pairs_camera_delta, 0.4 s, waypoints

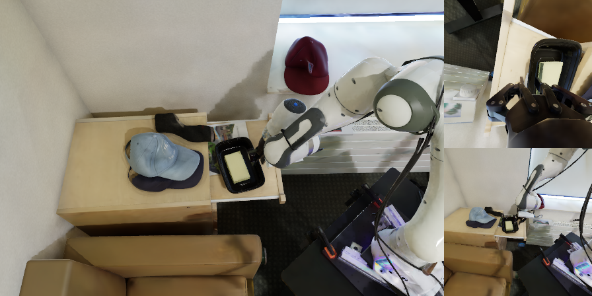R 138 53 1317, -23 52 82, -93 12 -34, 37. Camera 1196, 0 -46 -89

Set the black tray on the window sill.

position x=-4 y=-4 z=+11 rotation rx=+1.3 ry=+0.1 rz=-0.6 grip=-37
